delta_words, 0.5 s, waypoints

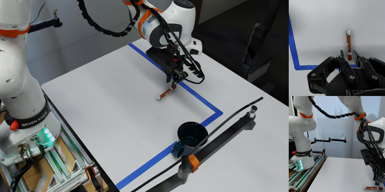R 112 716 748, -4 100 0, -61 -3 79, 30. Camera 804, 0 73 68, 100 0 0

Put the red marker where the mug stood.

R left 3 down 33 away 26 ccw 7 tipright 2 open 1
